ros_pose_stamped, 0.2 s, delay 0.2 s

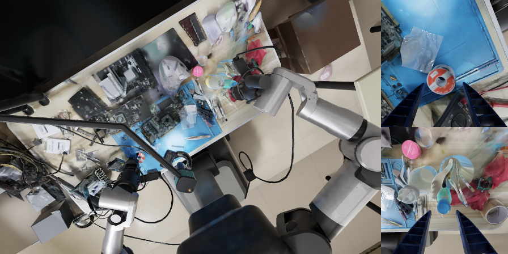R 363 -348 172, 0 0 -100, 0 -100 0, 43. L 271 190 50, -2 -15 -99, -88 47 -6, 68. Camera 582 -104 1003, -30 0 -95, -49 -86 15
right_pose: {position: {x: 0.3631, y: -0.3479, z: 0.1715}, orientation: {x: 1.000, y: 0.000, z: -0.001, w: 0.001}}
right_gripper: {position: 0.0434}
left_pose: {position: {x: 0.2707, y: 0.1895, z: 0.0504}, orientation: {x: 0.511, y: -0.856, z: 0.062, w: 0.048}}
left_gripper: {position: 0.0678}

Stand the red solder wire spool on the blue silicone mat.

right_pose: {position: {x: 0.3630, y: -0.3480, z: 0.1714}, orientation: {x: 1.000, y: 0.000, z: -0.002, w: 0.000}}
right_gripper: {position: 0.0440}
left_pose: {position: {x: 0.2744, y: 0.1863, z: 0.0436}, orientation: {x: 0.498, y: -0.864, z: 0.047, w: 0.053}}
left_gripper: {position: 0.0676}
